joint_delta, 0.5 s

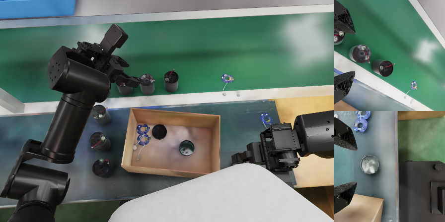R joints -83 -76 108 -132 33 -26 69, 253 -247 112, 0 0 -100, 3 100 0, 64. L joints -41 20 -28 -91 -22 66 -70, 586 117 164, 33 -49 -81, -83 -56 0, 74. Camera 148 28 861, 38 -2 -93, -7 -100 0

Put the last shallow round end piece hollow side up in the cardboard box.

R514506507524540468469499 L459475464560494493498499
